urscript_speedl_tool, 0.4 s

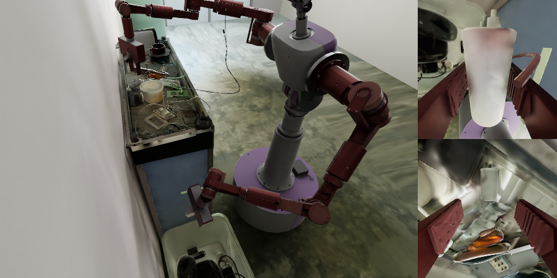R -395 600 1170, -5 100 -3, -74 -2 68, 55. L -64 987 558, -21 93 30, -37 -36 86, 37. Base. Camera 697, 0 69 73, 100 0 0

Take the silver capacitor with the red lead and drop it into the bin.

speedl(in_tool([-0.001, 0.000, -0.002, 0.00, 0.00, 0.00]), a=5) # right
rq_move(105) # right
speedl(in_tool([-0.139, -0.099, 0.167, 0.30, -0.17, 0.27]), a=5) # left
rq_move(255) # left
set_base([0.000, 0.000, -0.003])
